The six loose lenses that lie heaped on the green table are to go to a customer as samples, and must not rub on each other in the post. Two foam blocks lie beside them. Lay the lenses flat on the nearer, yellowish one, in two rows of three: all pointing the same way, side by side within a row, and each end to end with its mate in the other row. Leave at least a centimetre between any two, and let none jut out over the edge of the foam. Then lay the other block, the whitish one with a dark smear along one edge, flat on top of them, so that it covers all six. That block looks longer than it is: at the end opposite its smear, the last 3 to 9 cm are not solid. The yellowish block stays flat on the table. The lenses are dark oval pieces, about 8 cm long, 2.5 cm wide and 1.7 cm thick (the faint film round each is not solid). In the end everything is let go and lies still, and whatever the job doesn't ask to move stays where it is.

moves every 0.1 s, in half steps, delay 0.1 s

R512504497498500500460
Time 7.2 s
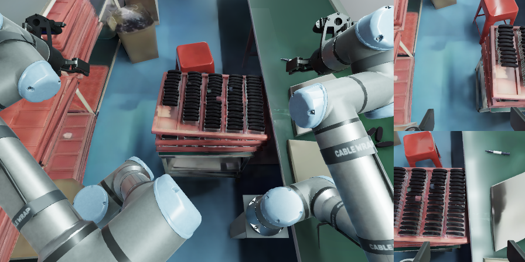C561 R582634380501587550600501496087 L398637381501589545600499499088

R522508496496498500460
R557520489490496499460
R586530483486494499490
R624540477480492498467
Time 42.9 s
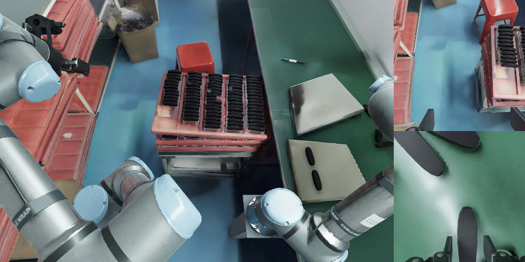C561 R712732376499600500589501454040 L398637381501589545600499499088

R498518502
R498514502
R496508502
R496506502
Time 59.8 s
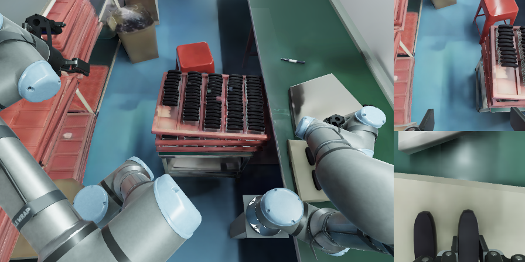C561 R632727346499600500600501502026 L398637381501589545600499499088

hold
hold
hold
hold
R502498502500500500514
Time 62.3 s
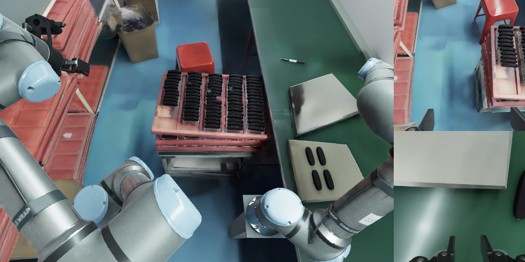C561 R701716390499600500590501543033 L398637381501589545600499499088

R675512611500472500500
R637534586500474500500
R601554563500476500500
R563558538500480498500
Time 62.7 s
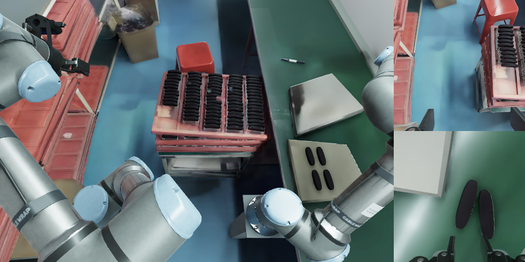C561 R720719403499600500584501554033 L398637381501589545600499499088

R534556521500486498500
R519544512500490498500
R509532507
R506520503
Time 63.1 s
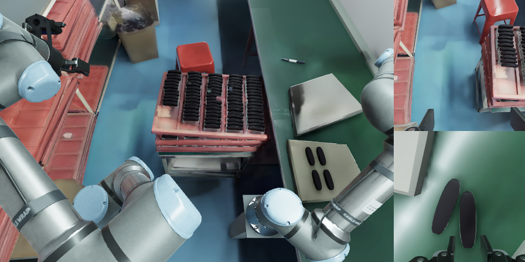C561 R724725405500600500581501558033 L398637381501589545600499499088

R504512502
R502508500
R500506500
hold
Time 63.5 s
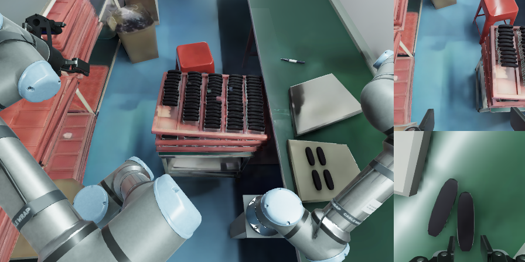C561 R724726406500600500581500559033 L398637381501589545600499499088

hold
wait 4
R496510502
R492522503
R492530503
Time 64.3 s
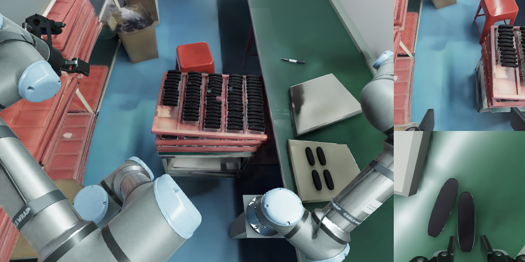C561 R724727405500600500581500559033 L398637381501589545600499499088

R492534505
R494532503
R496528504
R498526502
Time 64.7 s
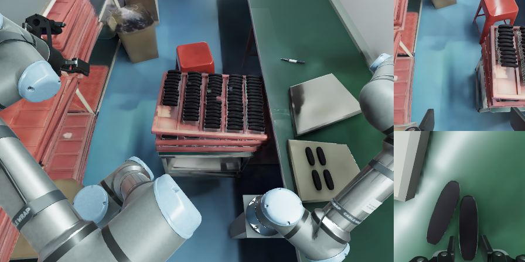C561 R723731406500600500581500559033 L398637381501589545600499499088

R498524502
R500522502
R500518502
R500512502
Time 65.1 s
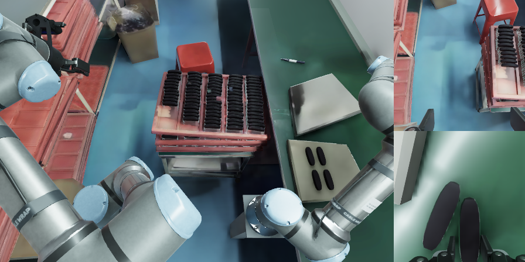C561 R723734406500600500581500559033 L398637381501589545600499499088

R500508500
R500504500
hold
hold
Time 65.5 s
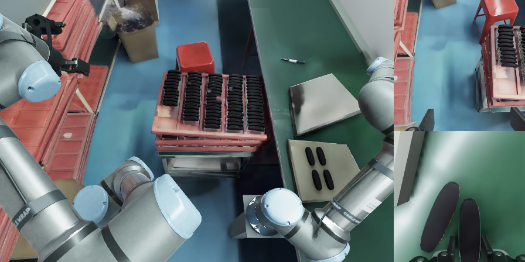C561 R723735406500600500581500559033 L398637381501589545600499499088

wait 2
R500500500500500500466
R500500500500500500466
R500500500500500500466
hold
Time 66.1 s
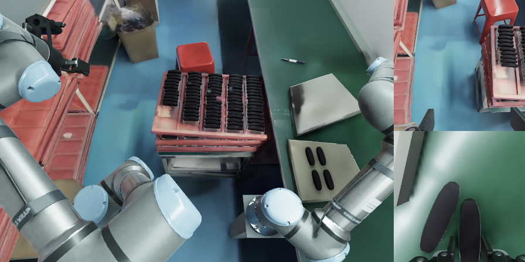C561 R723735406500600500581500559026 L398637381501589545600499499088

R500500500500500500475
R500500500500500500475
R500500500500500500475
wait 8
R500488500
R500476500
R500438500500504502490
R500402502500508500490
R474380472500516500490
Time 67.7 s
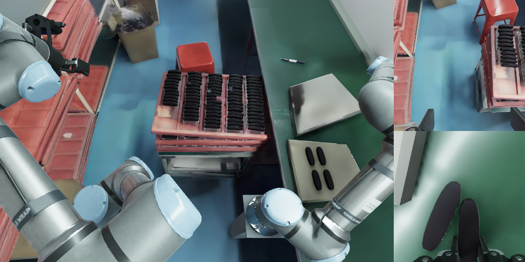C561 R723731406499600499581501559026 L398637381501589545600499499088

R447374439500522500490
R412402400500526500490
R385436370500528500490
R370462350502528500490
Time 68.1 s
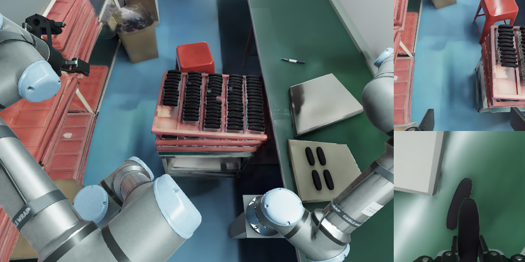C561 R716718398499600499586501551026 L398637381501589545600499499088

R359480339502528498490
R356490333502528498490
R352494331500528498490
R352496329500528500490
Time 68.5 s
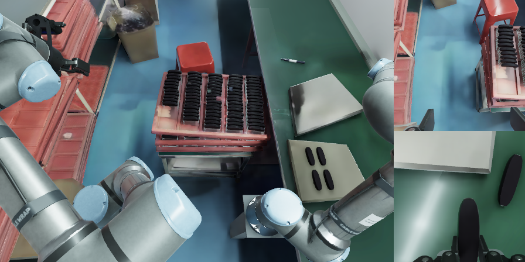C561 R701716381499600500591501542026 L398637381501589545600499499088

R352498329500528500490
R352498329500528500490
R352498329500528500490
R352498331500528500490
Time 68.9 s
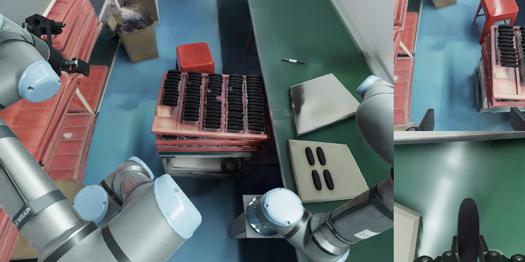C561 R681716358499600499595501530026 L398637381501589545600499499088

R352500331500528500490
R352500331500528500490
R352500331502528500490
R354508335502528498490
